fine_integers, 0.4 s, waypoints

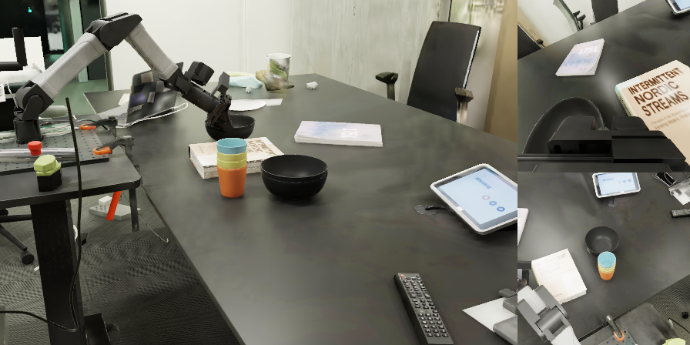R 571 199 58, 82 -7 -56, -25 -94 -24, 3. Camera 246 -1440 556, 23 90 -36, 97 -25 0
57108,19910,5785,-26445,5151,-14187,326

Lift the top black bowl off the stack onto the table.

57171,19952,5782,-26422,5168,-14196,3420
